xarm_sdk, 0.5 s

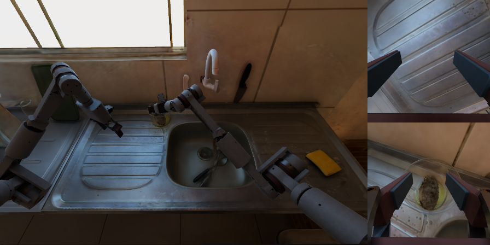R 748 124 102, 71 33 -63, 41 -91 -1, 55. L 591 298 103, 18 -9 -98, -48 -88 -1, 78. Base. Head 0 46. Camera 113 0 648, 70 1 -72, 0 -100 -1
right.set_servo_cartesian([747.6, 124.5, 102.0, -179.0, -51.3, 23.5])
right.set_gripper_position(596)
left.set_servo_cartesian([590.6, 297.7, 103.2, -179.6, -11.7, -28.8])
left.set_gripper_position(850)
base.move(0.0, 0.0, 0.0)
head.move(0.0, 45.8)

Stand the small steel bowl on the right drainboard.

right.set_servo_cartesian([740.9, 121.3, 120.1, -179.0, -51.5, 23.6])
right.set_gripper_position(607)
left.set_servo_cartesian([590.6, 297.5, 103.2, -179.6, -11.7, -28.8])
base.move(-0.1, -0.2, 0.0)
